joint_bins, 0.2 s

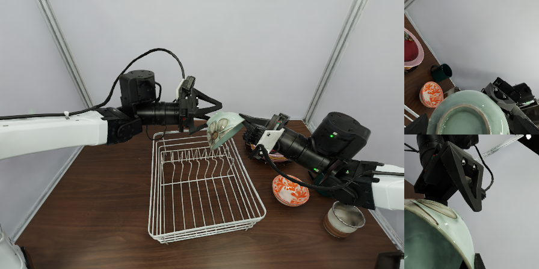R joints 45 71 40 40 -6 -61, 279 -95 331, 62 77 15, 28 -40 87, 4. L joints -42 100 78 15 41 -55, 313 -24 323, 13 -99 -8, -50 -13 86, 84. Camera -87 5 582, 77 0 -63, 0 -100 0

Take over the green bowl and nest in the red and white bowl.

128 128 128 132 128 129 0 129 126 125 129 129 128 228
